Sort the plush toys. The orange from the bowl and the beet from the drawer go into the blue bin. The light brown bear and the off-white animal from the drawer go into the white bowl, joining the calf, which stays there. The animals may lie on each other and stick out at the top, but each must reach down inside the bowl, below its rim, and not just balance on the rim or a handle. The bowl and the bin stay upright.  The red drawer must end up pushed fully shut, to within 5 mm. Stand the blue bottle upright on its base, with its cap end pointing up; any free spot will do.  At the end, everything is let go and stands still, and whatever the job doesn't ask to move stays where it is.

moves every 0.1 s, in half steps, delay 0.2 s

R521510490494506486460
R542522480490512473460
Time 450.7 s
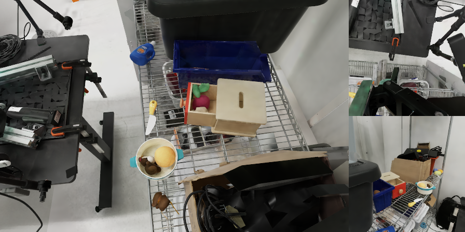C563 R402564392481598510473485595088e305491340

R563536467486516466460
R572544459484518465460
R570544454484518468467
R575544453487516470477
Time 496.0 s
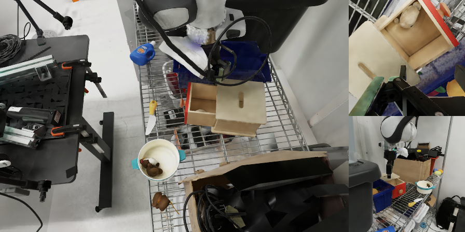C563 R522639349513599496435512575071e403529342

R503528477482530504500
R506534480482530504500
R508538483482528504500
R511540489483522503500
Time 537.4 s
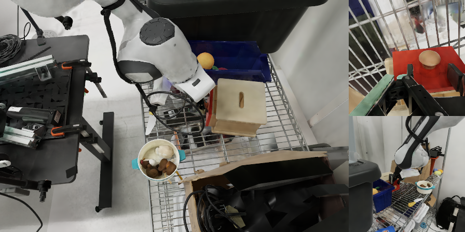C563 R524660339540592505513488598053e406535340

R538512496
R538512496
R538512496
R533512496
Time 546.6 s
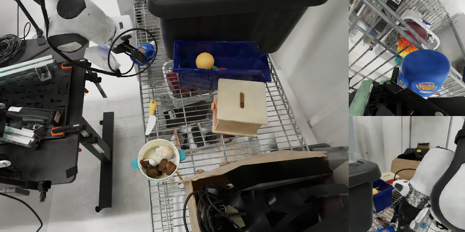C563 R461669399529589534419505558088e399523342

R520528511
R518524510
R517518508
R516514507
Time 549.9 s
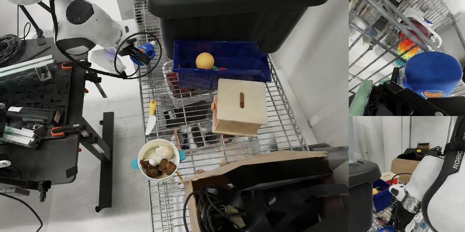C563 R464673401530589535419505558088e402528343

hold
R500500500501500501460
R500500500501500501460
R500500500501500501460
R500500500501500501460
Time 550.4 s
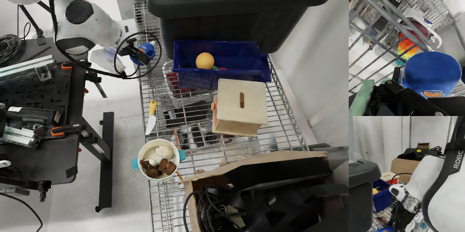C563 R464673401530589535419505558075e402528343

R499502499501500501460
R500502500501500501460
R500502500500500500460
hold
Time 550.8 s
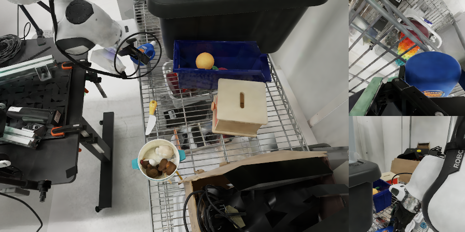C563 R464673401530589535419505558073e402527343

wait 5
R504488487500486500490
R510474470500472500490
R517474452500460500490
R527476433500454500490
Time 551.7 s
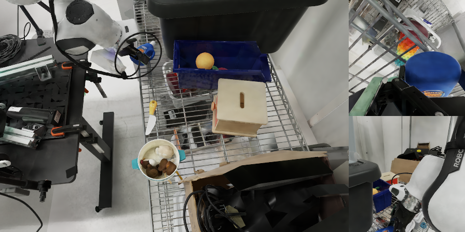C563 R463673401528589536416504554073e401527339

R531484426500452500490
R532490431501450499490
R535496442503450497490
R535502450503450497490
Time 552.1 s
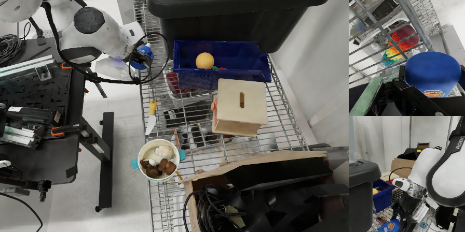C563 R465669390517590540405503531073e398527324

R538506456506450497490
R539506455506450497490
R541506453506450497490
R544508450506452497490
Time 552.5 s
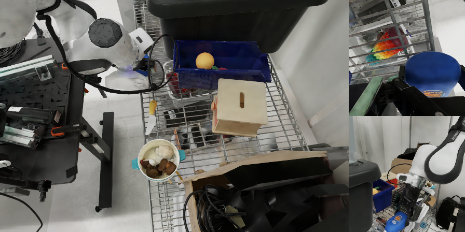C563 R466669381505590543400503505073e395530311

R544508447506452497490
R544508450506454497490
R538508464504466499490
R535510470504472499490
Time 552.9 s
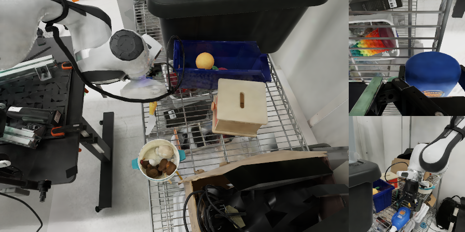C563 R469668373493590543402503479073e394535304

R531514474504474499490
R530514476503476497490
R530514476503478497490
R525512480503486497490
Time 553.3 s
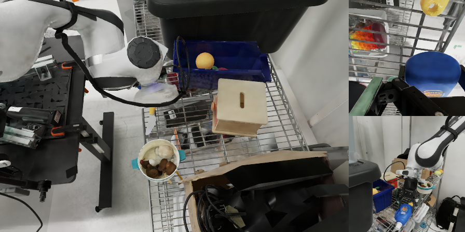C563 R471669369486589542407503465073e394538302

R524516487501490499490
R521522490501494499490
R518526493
R520528494501496499490
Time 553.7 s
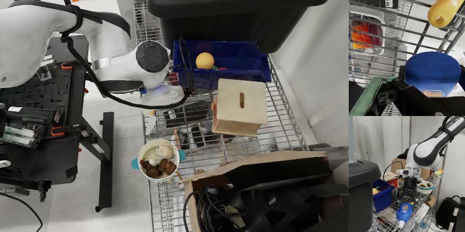C563 R472669366484589542409503458073e395540301

R518524493
R518520493
R518516493
R517514494
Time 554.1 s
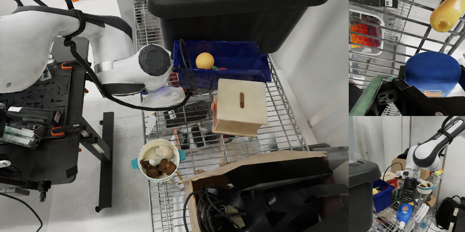C563 R472671366483589542410504457073e395542301

R517514494
R516512496
R510512499
R506508500
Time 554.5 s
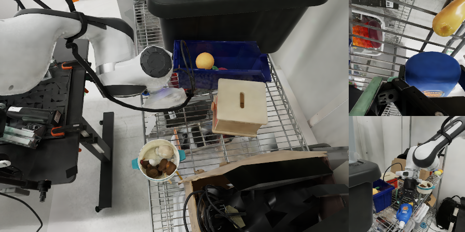C563 R474672366484589542410504456073e396544301

R501504499
hold
hold
hold
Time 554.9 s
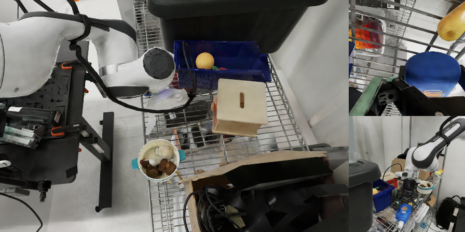C563 R475673366484589542410504456073e396545301

hold
R497500497500500500516
R497500497500500500516
R497500497500500500516
R499500499500500500509
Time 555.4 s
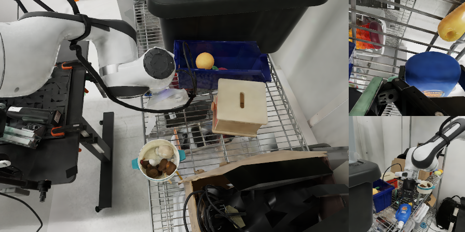C563 R475673365483589542410504456079e396545301

hold
R500496503
R500496503
R500496503
R500496503
R500496503
R500496503
R500496503486502492500
R500498503472504483500
R497498503457506478500
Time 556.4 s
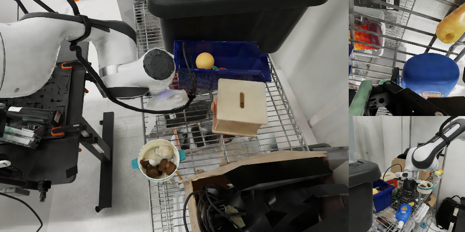C563 R475673365484589542410504456089e397544303

R490496501450508476500
R487490499446508475500
R487484493446510475500
R489482489446512472500
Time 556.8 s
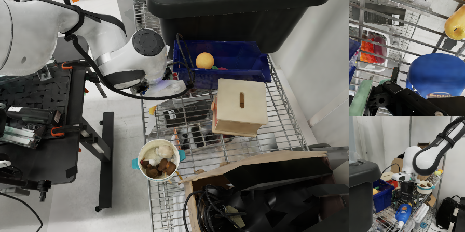C563 R476676368495597524411506455089e399537312

R489482489449512472500
R487482490450512471500
R486484492453512471500
R487486493453512471500
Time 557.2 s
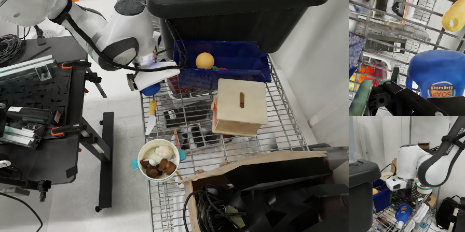C563 R476675367509600496411506455089e400527332

R487488496456512471500
R486492494455512472500
R487494490453512471500
R489494489453512471500
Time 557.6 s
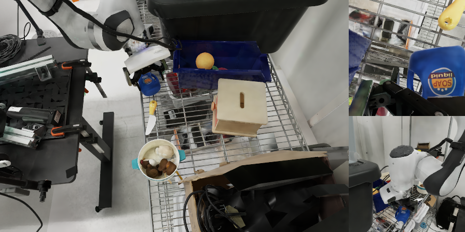C563 R476674368523593473411509456089e399523351

R493494490453512471500
R497496492453510471500
R500502494453510471500
R504510496453508468500
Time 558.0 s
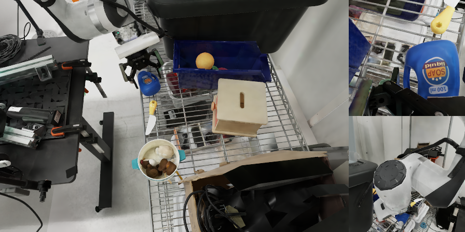C563 R474671368533580450411510456089e396524366

R507516496453508468500
R510522496467506476500
R510524496482504485500
R513522490493504490500
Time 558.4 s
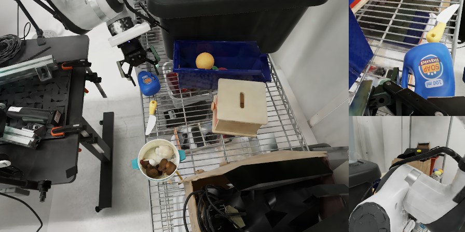C563 R473670369541561432411511456089e395528376

R513516484499504493500
R511514483500504494500
R506514489
R501516493
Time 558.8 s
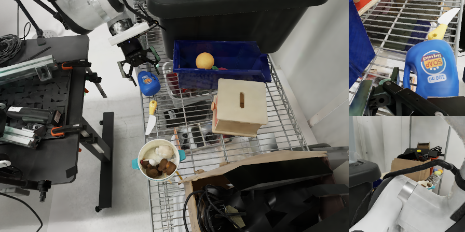C563 R475671368543558430411512456089e395531380

R499514496
R499510499
R500504500
hold
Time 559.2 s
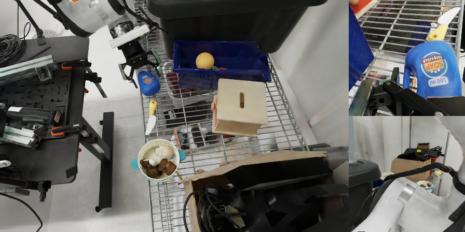C563 R475673367543557430411514457089e396532380

hold
hold
hold
hold
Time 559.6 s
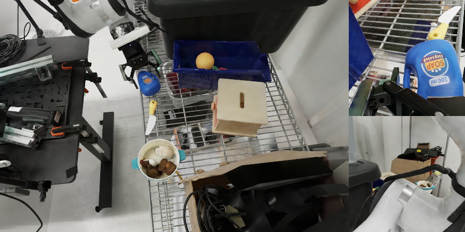C563 R475673367543557430411514457089e396533380

hold
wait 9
R499498499499500501460
R499498499499500501460
R497498500499500501460
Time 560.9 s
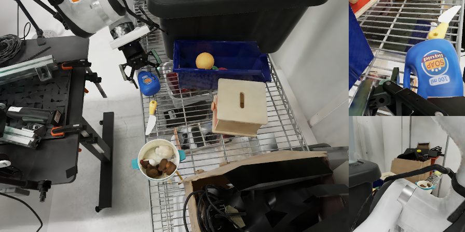C563 R475673367543557430411514457086e396533379

R497498500499500501460
R497500500499500501460
R497500500500500500460
R497500500500500500460
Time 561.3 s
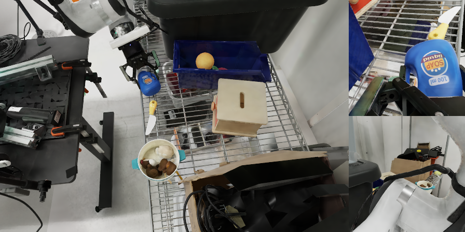C563 R475673367543557430411514457071e396533379

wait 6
R480486494511508506490
R463472489521514513490
R449470483535522518490
R445470476543526522490
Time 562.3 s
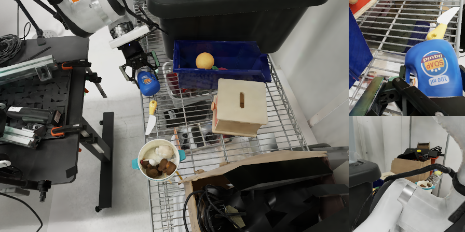C563 R473672367540559430410513459071e396530377

R446474469548528522490
R448478468550530521490
R450484468550530521490
R455486472551528520490
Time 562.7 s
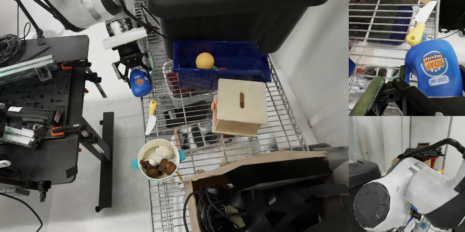C563 R466668363524576439404510475071e394521367

R462486476551528517490
R469484478551528514490
R477482480551526514490
R486480483551526511490
